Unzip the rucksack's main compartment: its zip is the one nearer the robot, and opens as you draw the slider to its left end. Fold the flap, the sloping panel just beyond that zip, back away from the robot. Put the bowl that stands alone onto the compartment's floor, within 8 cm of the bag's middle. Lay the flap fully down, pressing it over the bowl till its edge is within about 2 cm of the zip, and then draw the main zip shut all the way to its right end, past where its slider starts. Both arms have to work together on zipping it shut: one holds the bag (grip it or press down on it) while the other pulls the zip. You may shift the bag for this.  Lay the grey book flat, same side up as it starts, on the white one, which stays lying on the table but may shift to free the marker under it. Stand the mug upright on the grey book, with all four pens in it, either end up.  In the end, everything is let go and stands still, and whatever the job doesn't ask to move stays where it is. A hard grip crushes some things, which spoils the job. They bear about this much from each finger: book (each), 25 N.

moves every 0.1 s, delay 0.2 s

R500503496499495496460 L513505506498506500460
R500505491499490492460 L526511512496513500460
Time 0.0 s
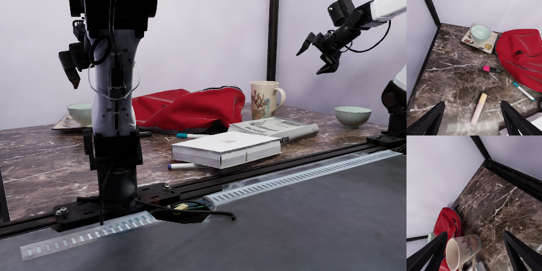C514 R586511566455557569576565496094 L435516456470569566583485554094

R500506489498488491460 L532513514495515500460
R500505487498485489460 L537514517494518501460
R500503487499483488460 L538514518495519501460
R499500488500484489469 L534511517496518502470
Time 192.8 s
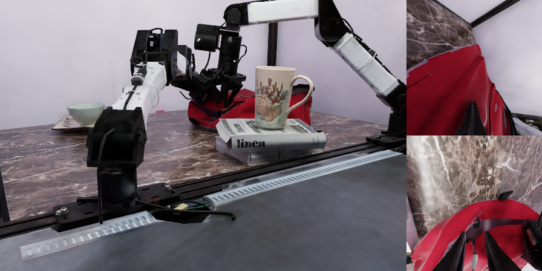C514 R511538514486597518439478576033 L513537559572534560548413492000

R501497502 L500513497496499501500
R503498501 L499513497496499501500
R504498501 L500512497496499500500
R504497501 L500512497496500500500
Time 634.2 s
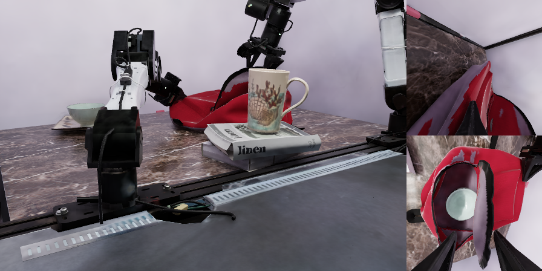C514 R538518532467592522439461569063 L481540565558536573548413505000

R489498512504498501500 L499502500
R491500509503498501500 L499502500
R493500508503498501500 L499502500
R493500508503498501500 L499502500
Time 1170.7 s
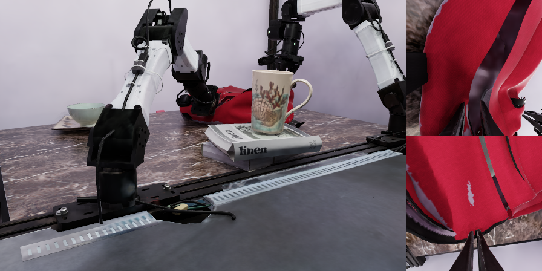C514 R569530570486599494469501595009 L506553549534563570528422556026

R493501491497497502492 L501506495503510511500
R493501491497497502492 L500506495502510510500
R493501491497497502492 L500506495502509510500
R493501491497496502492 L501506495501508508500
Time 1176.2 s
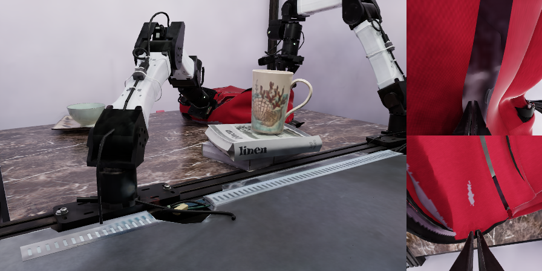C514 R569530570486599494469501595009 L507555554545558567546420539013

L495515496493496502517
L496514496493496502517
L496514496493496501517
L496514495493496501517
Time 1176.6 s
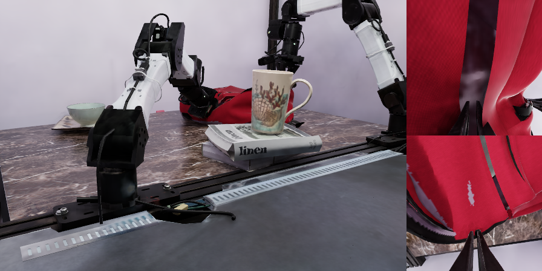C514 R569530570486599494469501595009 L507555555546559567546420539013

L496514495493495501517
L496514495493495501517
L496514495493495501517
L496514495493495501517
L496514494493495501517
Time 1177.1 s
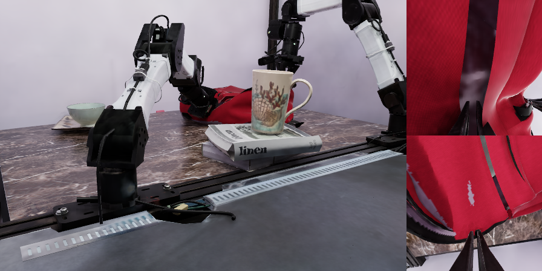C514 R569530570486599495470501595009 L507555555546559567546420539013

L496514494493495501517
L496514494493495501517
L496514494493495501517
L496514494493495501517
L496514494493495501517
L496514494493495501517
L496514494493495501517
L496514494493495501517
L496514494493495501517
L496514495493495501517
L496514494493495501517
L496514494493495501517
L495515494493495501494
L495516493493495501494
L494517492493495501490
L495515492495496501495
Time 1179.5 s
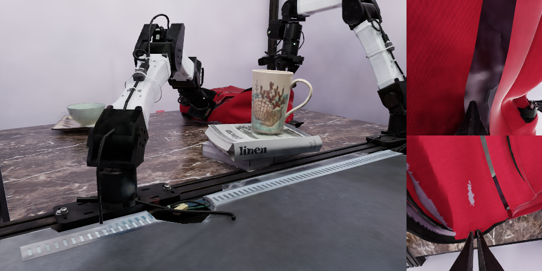C514 R569530570486599495469501595009 L506556555545558568546420539000

L494515490492497501500
L494515490492497501500
L494515490492497501500
L494515490492497501500
L494515490492497501500
L494515490492497501500
L494515490492497501500
L494515490492497501500
L495515490492497501500
R499498495 L494515490492497501500
R499495491 L494515490492497501500
R498493487 L494515490492497501500
R497490483 L495515490492497501500
R496488479 L494515490492497501500
R495486476 L494515490492497501500
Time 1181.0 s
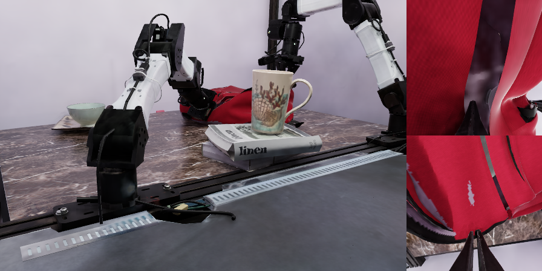C514 R569530570485599495469500595009 L506556555545558568546420539000

R494486477 L495515490492497501500
R494485477 L495515490493498501500
R493483477 L496515491493498501500
R492482476 L496514491494498501500
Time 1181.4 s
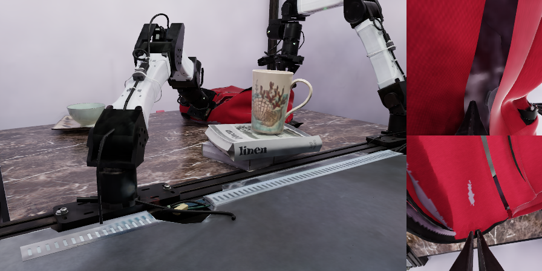C514 R569529568487599496471500596009 L506556555544559568545420540000

R492482478 L497513492494498501500
R492481477500498503492 L497514491494499501500
R492480476499498503492 L498511492495499501500
R492480476499498503492 L498513492494499501500
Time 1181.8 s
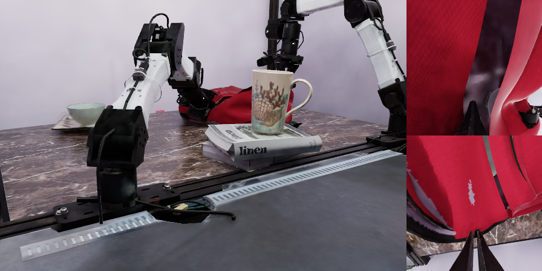C514 R568529567488599496471500596009 L506556555543559568545421541000

R492480479499497503492 L499512492495499501500
R493480481499498504492 L499510493496500501500
R494480482499498504492 L500510493496500500500
R495480483499498504492 L500509494496500500500
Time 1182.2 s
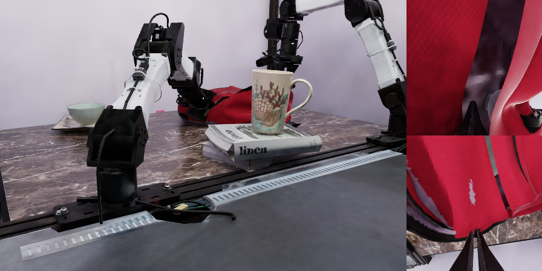C514 R567529565489599496471500596009 L505557554542560568545421542000

R495480483499498504492 L501509494496500500500
R495480485499498504492 L501509494496500500500
R496482488499499505492 L502508494496501500500
R498487494499500504492 L502509494497501500500
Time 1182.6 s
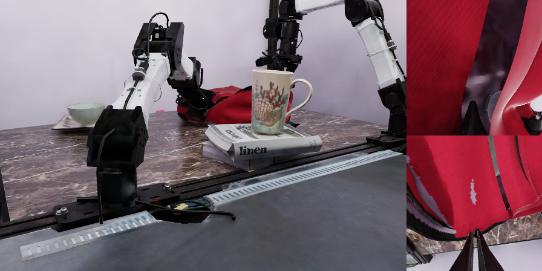C514 R566527561489599495468501595009 L505557554542561568545421543000

R500493502500502504492 L502509494497501500500
R502496507501503502492 L502510494496501500500
R502497508502504502492 L502509494497501500500
R502497509502503502492 L502509494497501500500
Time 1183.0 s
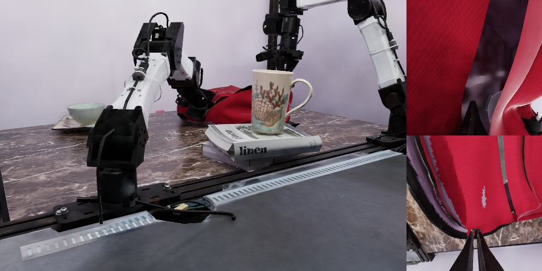C514 R566525558488599492466503594009 L505557554542561568545421543000

R501497508502503501492 L502510494496501500500
R501498508502503501492 L502509494497501500500
R501498508503502501492 L502509494497501500500
R501498507503502501492 L502510494496501500500
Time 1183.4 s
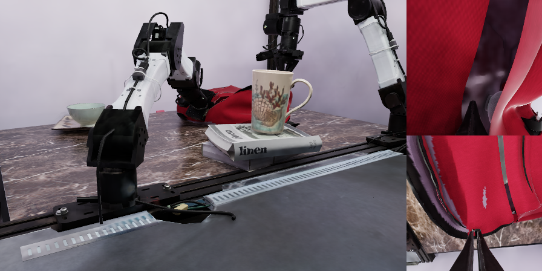C514 R566525558487599492467504594008 L504557554542561568545421543000

R501498507503502500493 L503509494497501500500
R500498506503502500493 L503509494496501500500
R501499505 L503511493496501500500
R501499505 L503508494497501500500
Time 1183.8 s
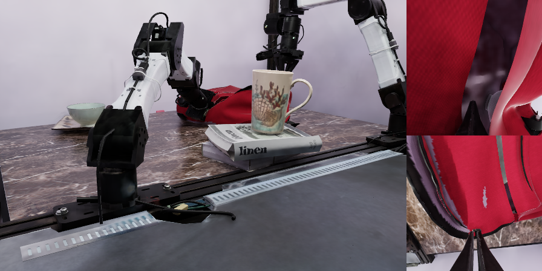C514 R566525558486599492467503594008 L504557554542560568545421543000

R501499505 L503511493496501500500
R501499504 L503509494496501500500
R501499502 L503509494496501500500
R501499501 L503510493496501500500
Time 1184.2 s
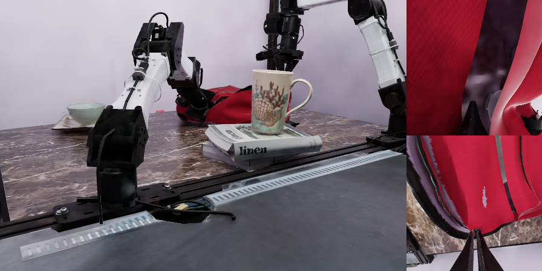C514 R566525559486599494467502594008 L504557554542560568545421543000

L503512492496501500500
L503511493496501500500
L503509494496501500500
R501499499 L503509494496501500500
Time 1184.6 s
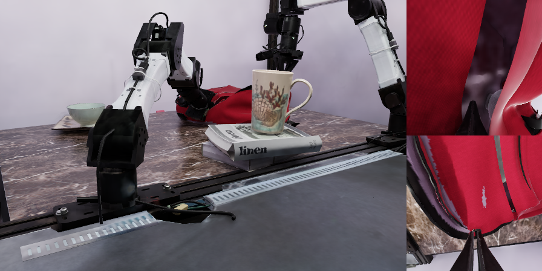C514 R565525560486599495467501595008 L504557554542560568545421542000

L503510493496501500500
L503511492496501500500
L503511492496501500500
R501499499 L503509494496501500500
R498498494 L503509493496501500500
R496498490500500499493 L503509493496501500500
R494496485 L503511492496501500500
R492495481 L503509493496501500500
R490496480 L503509493496501500500
R490498480 L503509494496501500500
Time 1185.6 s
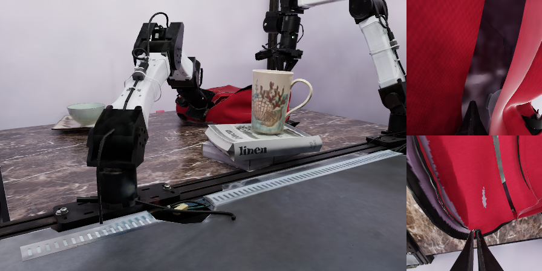C514 R565523558487599497469498595008 L504557555542560568545421542000

R491500483497499500493 L503509494496501500500
R491500483497498501493 L503510493496501500500
R491500484497498501493 L503512492495501500500
R491500484497497501493 L503511492495501500500
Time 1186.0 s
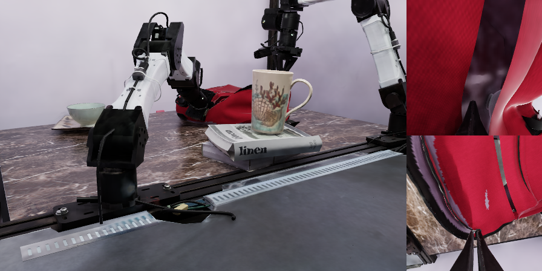C514 R564522556487599498470498595008 L504557554542560568545421542000

R490500484497497501493 L503510493496501500500
R489500483497497501493 L503511492496501500500
R489500483497497501493 L503511493496501500500
R490501485497497501493 L503509494496501500500
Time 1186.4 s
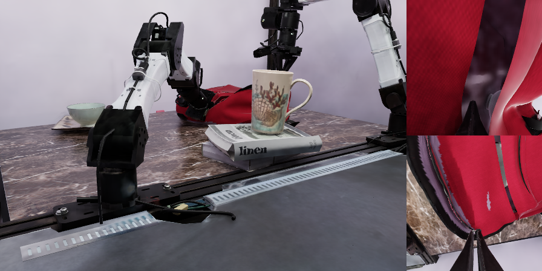C514 R563522554487599498471498596008 L504557554542560568545421542000

R491502487497497501493 L503509494496501500500
R492502489497497501493 L503510493496501500500
R492503490497496501493 L503512492495501500500
R492503490497496501493 L503511493496501500500
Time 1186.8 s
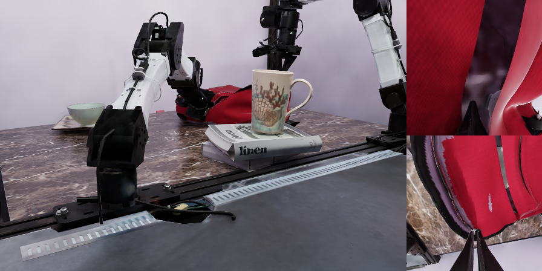C514 R562521553487599499471498596008 L504557554542560568545421542000

R492502490497496501493 L503509493496501500500
R493503491497496501493 L503511493496501500500
R493502492497496501493 L503509493496501500500
R494503494497496501493 L503509494496501500500
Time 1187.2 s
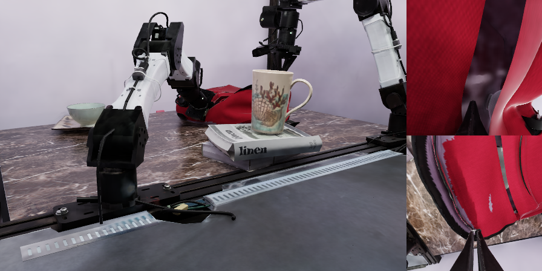C514 R562521552487599498472498596008 L504557554542560568545421542000

R495503496498496501493 L503509494496502500500
R496503498499496500493 L503509493496502500500
R497503500500497500493 L504511492496502500500
R498503501 L504511492496502500500
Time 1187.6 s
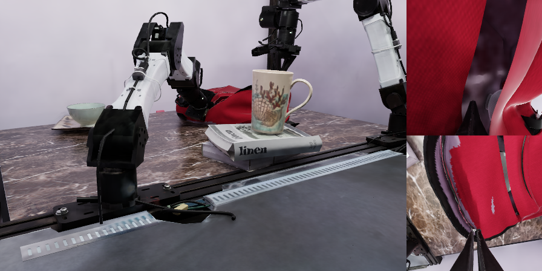C514 R561521550486599496471500596008 L504557554541560568545421543000

R499503502 L504511493496502500500
R499503502 L504509494496502500500
R499503502 L504509493496502500500
R499503502 L504511492496502500500
R499503502 L504511492496502500500
R499503502 L504511493496502500500
R499503502 L504509494496502500500
R499503502 L504509493496502500500
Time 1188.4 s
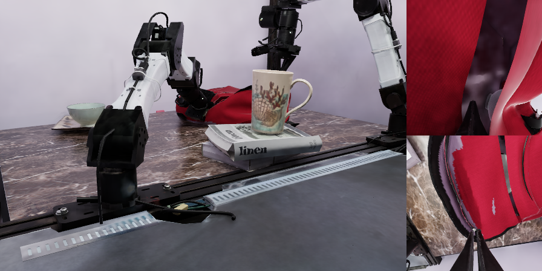C514 R561521550486599496470500595008 L504557554541560568545421543000

R499503501 L504511492496502500500
R500503501 L504511492496502500500
R500503501 L504511493496502500500
R500503501 L504509494496502500500
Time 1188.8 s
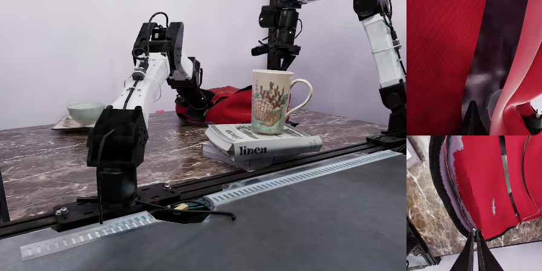C514 R560521550486599496469500595008 L504557554541560568545421543000

R500503501 L505508494496502500527
R500503501 L505509494496502500527
R500503501 L505510494495502500522
R501503500 L503518492493501501500
R501503500 L504517493493501501500
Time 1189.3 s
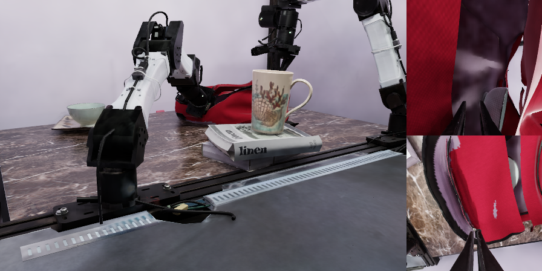C514 R560521550485599496468499595008 L505554555543559569544420541025

R502503500 L504516493494501501500
R502503500 L505515494494501501500
R502503500 L505514495495501501500
R501502500 L505514495495501501500
